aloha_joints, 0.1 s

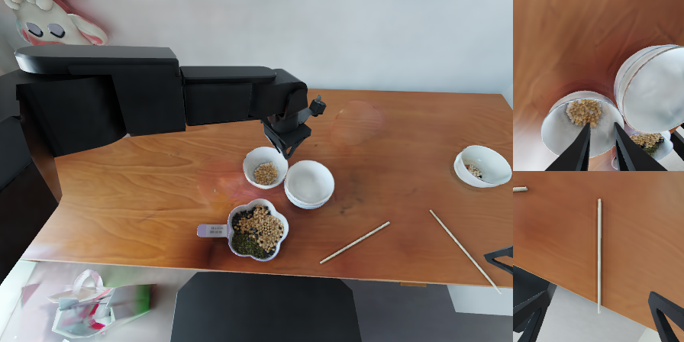R joints 40 47 -32 -104 -51 33 67, 302 -471 104, 25 11 -96, 40 -92 0, 99. L joints 67 -9 -96 76 82 10 -74, 529 -44 105, -14 -9 -99, -83 -53 16, 23. Torso joints 140. Base. Camera 216 24 567, 49 0 -87, -1 -100 0
[1.164, -0.159, -1.667, 1.327, 1.428, 0.178, -1.290, 0.23, 0.698, 0.821, -0.565, -1.813, -0.893, 0.584, 1.164, 0.99, 0.140, 0.000, 0.000, 0.000]

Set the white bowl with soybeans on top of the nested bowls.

[1.188, -0.216, -1.683, 1.358, 1.443, 0.207, -1.269, 0.24, 0.698, 0.821, -0.565, -1.813, -0.893, 0.584, 1.164, 0.99, 0.140, 0.000, 0.000, 0.000]
